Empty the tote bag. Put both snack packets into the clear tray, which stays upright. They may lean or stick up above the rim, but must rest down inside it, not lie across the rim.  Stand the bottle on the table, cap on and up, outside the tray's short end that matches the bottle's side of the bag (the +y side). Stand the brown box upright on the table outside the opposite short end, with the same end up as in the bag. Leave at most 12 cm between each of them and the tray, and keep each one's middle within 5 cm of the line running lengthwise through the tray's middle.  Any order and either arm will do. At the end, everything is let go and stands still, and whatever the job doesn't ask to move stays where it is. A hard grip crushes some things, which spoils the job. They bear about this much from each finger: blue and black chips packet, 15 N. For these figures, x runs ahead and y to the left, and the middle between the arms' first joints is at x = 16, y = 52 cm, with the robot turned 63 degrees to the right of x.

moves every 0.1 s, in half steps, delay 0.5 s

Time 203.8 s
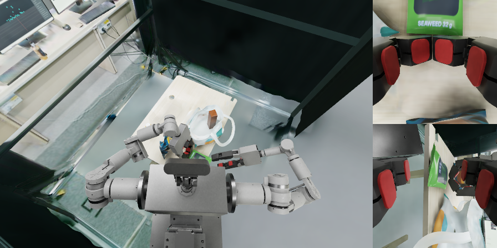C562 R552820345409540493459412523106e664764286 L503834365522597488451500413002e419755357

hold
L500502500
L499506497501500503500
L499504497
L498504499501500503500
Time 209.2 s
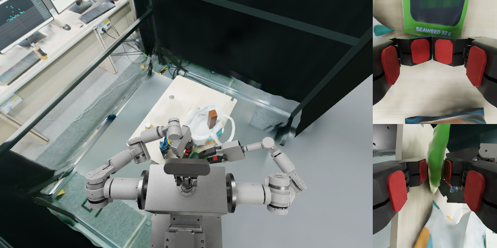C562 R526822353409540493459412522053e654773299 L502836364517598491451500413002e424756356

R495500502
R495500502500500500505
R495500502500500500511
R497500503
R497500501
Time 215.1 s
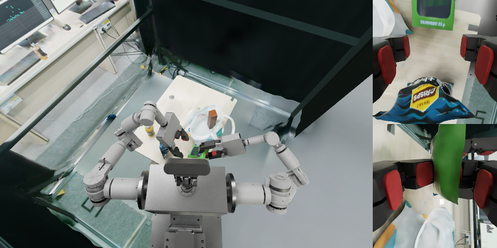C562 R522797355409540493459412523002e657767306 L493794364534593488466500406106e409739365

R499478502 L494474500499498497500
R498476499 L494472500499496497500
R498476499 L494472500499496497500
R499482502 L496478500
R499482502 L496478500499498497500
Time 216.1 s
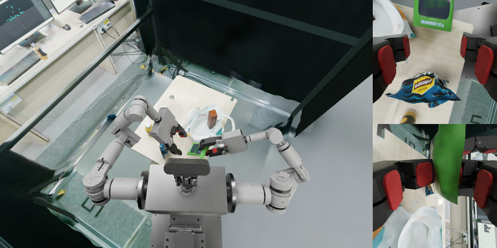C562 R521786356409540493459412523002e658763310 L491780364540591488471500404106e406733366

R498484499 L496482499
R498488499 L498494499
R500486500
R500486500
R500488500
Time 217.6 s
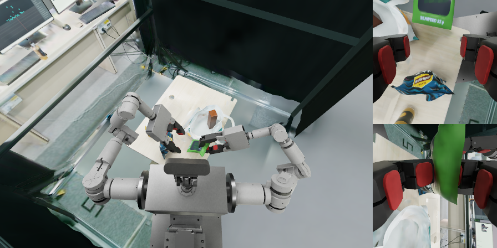C562 R521774356409540493459412523002e658759315 L489772364544589489475500403106e403730367

R500494500
R500494500
R500496500
R500496500
R500494500e492508504
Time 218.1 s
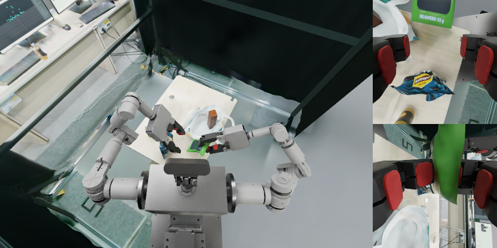C562 R521773356409541493459412523002e658758315 L489772364544589489475500403106e403730367

R498494499e492508504
R498496499
hold
hold
hold
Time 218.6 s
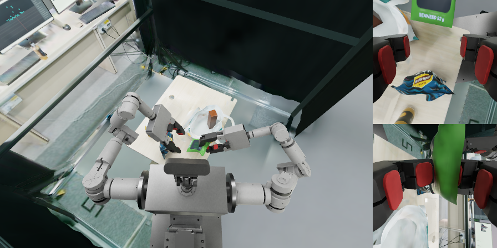C562 R521771356409541493459412523002e658758316 L489772364544589489475500403106e403730367

hold
L500500500498498499500e500500500
L497502503497492501500e497500501
L492502505497486503500e496496500
L486502508494482504500e491496501
L482502508492476505500e489496500
L479504511492470505500e487496501
L474504512491466507500e483496500
L472504513489462507500e483494500
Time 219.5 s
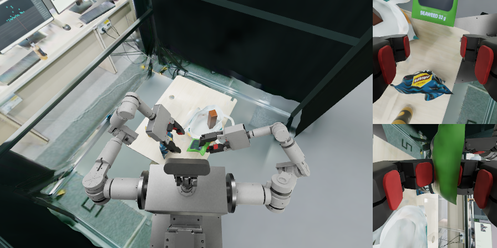C562 R521771356409540493459412523002e657758316 L489772364544589489480498402106e402729367

L469504514489458507500e478496500
L468504516489456507500e478494500
L467504515490456505500e478494500
L465504514490454505500e477494500
L465504513490452505500e479492499
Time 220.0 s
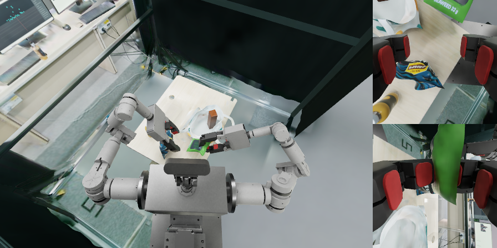C562 R521771356409540493459412523002e657758316 L483773367541591493506490401106e399728367

L465504513490454505500e479492499
L465504513490454505500e479492499
L465504513492454504500e479492499
L468504511493458502500e479494499
L470502510493460502500e482494497
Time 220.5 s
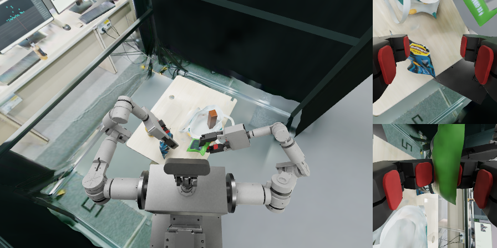C562 R521771356409540493459412523002e657758316 L474774372537593502550481416106e393727367

L471502508493464502500e484494498
L476502508494468500500e485496499
L478502507496472500500e488496498
L483502504497478501500e490496498
L488500504498484499500e492498499
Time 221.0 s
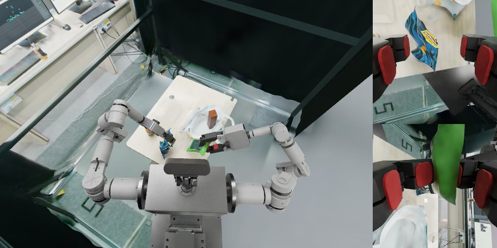C562 R521771356409540493459412523002e657758316 L466775375533594508578478442106e388725367

L492500504498490499500e494500498
Le498500499
hold
hold
hold
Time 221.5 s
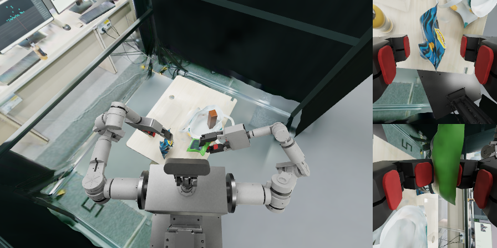C562 R521771356409540493459412523002e657758316 L459776377529595512591476466106e385723366

hold
R498500506498502499500e499500502
R492498522494506500500e493502508
R483494545489512502500e485506516
R473492565483518506500e477510521
R465492581476522506500e468512529
R458494595470524506500e457512540
R451498608467528507500e450512543
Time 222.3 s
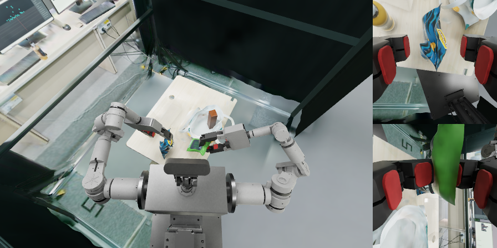C562 R520771358409541494459412525002e656759318 L459776377529595512591476467106e385723366

R446500614464530510500e446512542
R441504617460530510500e438510545
R438510620457532507500e431506547
R433514616457532507500e426504545
R429520610458532510500e422502541
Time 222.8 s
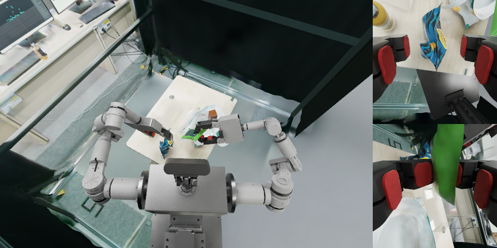C562 R512769378407536503470419550002e648761325 L459776377529595512591476467106e385723366

R425524602458530510500e421498539
R424528593459528508500e418494535
R424530583461528507500e418492531
R426530571464526506500e421490524
R428528561466524506500e422488520
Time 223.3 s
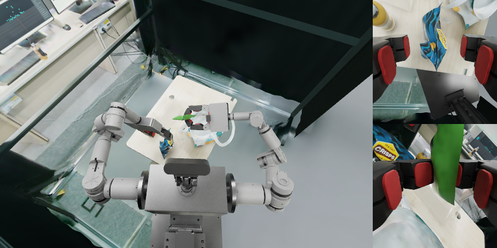C562 R494772412407532519500448585002e629763337 L459776377529595512591476467106e385723366

R432526551470522506500e429488514
R440524541475520503500e434488510
R446516531480518503500e444488507
R453514523483514504500e452490503
R462510516488510504500e461492500
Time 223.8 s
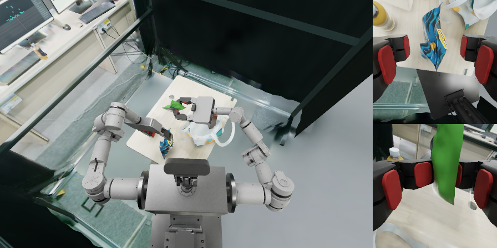C562 R476780432411535529523479595002e610761344 L459776377529595512591476467106e385723366

R472508511490508503500e472492500
R485504507496506500500e485496501
R493500502e494498500
hold
hold
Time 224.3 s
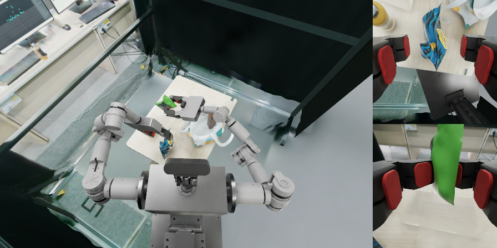C562 R460785441415539536540501592002e594758347 L459776377529595512591476467106e385723366

hold
hold
R503510493495500496500
R503520486490500492500
R502516488494500493500
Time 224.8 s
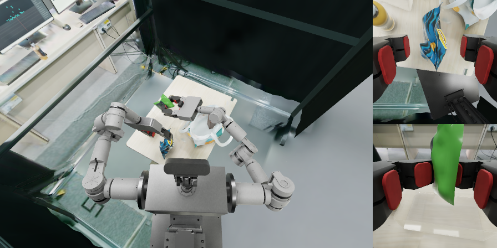C562 R458786442416539538542503591002e591757347 L459776377529595512591476467106e385723366

R500516487495500492500
R500522487493500491500
R500526487493500491500
R501524485493500491500
R500522487493500491500
R498524493494500493500
R494526498e477504493
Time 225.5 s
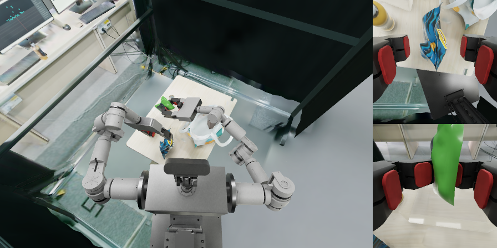C562 R458790439419546535543506590002e590755348 L459776377529595512591476467106e385723366

R494526500499500497500e478508492
R494526498497500497500
R494522498
R496518500499500497500
R496518500
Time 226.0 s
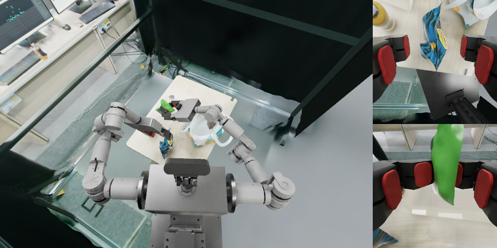C562 R458796437422554533543508590002e587751349 L459776377529595512591476467106e385723366

R496516499
R498508499
R497508501
R495510502498500499500
R496512500
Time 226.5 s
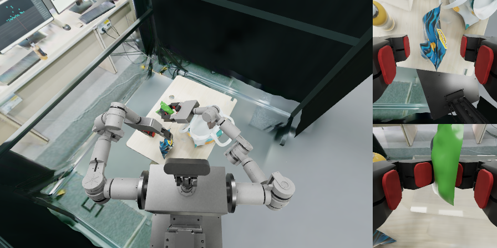C562 R457803437424557532544509589002e582752348 L459776377529595512591476467106e385723366

R496510500
R496508500
R497508501
R497508501
R497506501
